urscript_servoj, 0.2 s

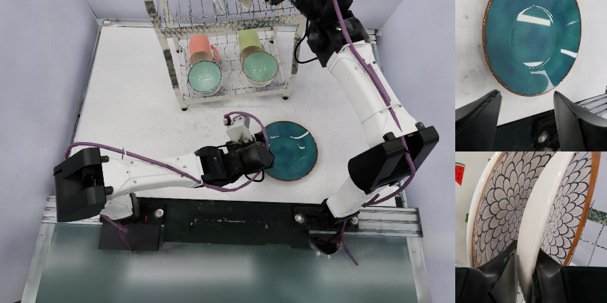R joints 21 104 105 2 -19 4, 506 -52 428, 76 65 5, 65 -76 -5, 11. L joints -73 94 61 -16 -24 -80, 166 -94 122, 57 -44 -69, 9 -80 59, 60. Camera -38 -2 827, 30 1 -95, 4 -100 0
servoj([0.3640, 1.8184, 1.8336, 0.0273, -0.3390, 0.0635]) # right
rq_move(225) # right
servoj([-1.2666, 1.6449, 1.0686, -0.2848, -0.4205, -1.4003]) # left
rq_move(88) # left

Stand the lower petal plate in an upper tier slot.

servoj([0.3606, 1.8195, 1.8301, -0.0250, -0.3428, 0.0566]) # right
rq_move(255) # right
rq_move(89) # left
